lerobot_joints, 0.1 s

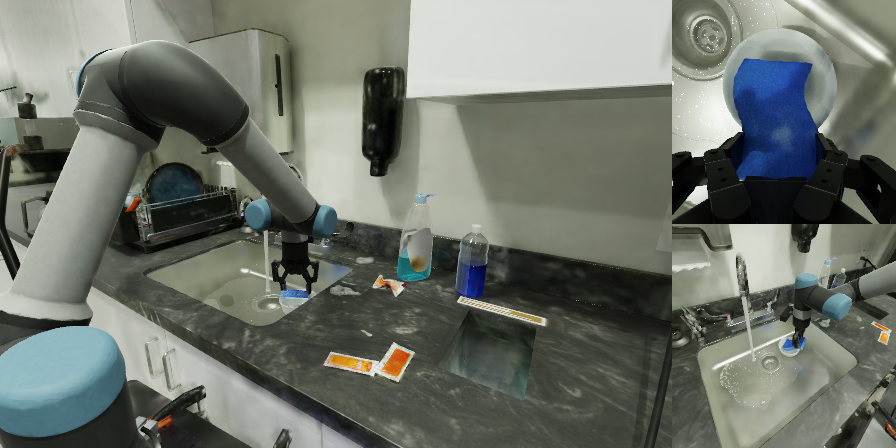R joints -178 -59 102 -130 -92 -28, 582 150 -49, -6 -3 -100, 50 -87 0, 59. Camera -90 -431 413, 80 53 -28, 55 -84 -1
{"j1.pos": -177.7, "j2.pos": -59.2, "j3.pos": 102.4, "j4.pos": -129.7, "j5.pos": -91.8, "j6.pos": -27.7, "grip.pos": 69}

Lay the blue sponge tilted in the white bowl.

{"j1.pos": -177.7, "j2.pos": -58.0, "j3.pos": 102.8, "j4.pos": -131.2, "j5.pos": -91.8, "j6.pos": -27.7, "grip.pos": 23}
